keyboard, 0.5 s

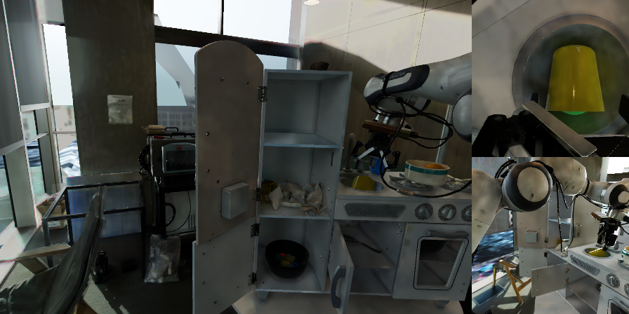R 484 251 871, -23 97 -6, -80 -15 59, 84. Camera 293, 1 23 97, 100 -3 0

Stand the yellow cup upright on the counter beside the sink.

> a6 f27 x1
